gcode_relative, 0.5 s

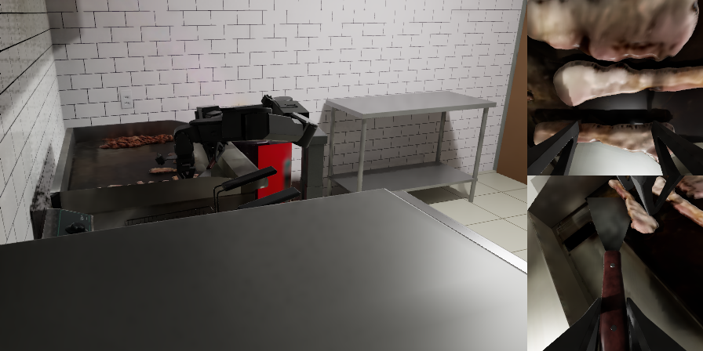R 461 201 415, 11 74 -66, 88 -38 -29, 24. L 561 343 390, -7 -1 -100, 3 -100 0, 72. Base. Camera 517 1983 995, -14 -93 -34, -99 15 0

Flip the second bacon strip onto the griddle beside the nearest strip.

T1 G91 G1 X-0.4 Y0.7 Z0.8 A0.0 B0.0 C0.0 S0.0
T2 G91 G1 X-0.4 Y0.8 Z1.4 A0.0 B0.1 C0.1 S71.9
